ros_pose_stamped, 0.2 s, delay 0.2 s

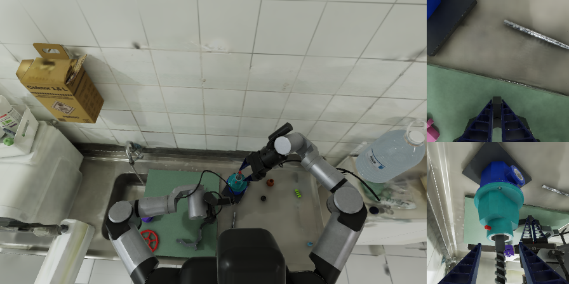R 428 -77 186, -9 50 -86, -98 -20 -1, 51. L 295 63 42, 5 -25 -97, -98 -18 0, 12. Camera 58 50 1170, 48 0 -88, -2 -100 -1
right_pose: {position: {x: 0.4281, y: -0.0775, z: 0.1856}, orientation: {x: -0.746, y: 0.611, z: 0.202, w: 0.171}}
right_gripper: {position: 0.0511}
left_pose: {position: {x: 0.2949, y: 0.0629, z: 0.0419}, orientation: {x: 0.760, y: -0.637, z: 0.099, w: 0.081}}
left_gripper: {position: 0.0119}

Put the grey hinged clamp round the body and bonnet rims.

right_pose: {position: {x: 0.4283, y: -0.0776, z: 0.1853}, orientation: {x: -0.746, y: 0.611, z: 0.202, w: 0.171}}
right_gripper: {position: 0.0513}
left_pose: {position: {x: 0.2937, y: 0.0628, z: 0.0367}, orientation: {x: 0.761, y: -0.637, z: 0.097, w: 0.081}}
left_gripper: {position: 0.0000}
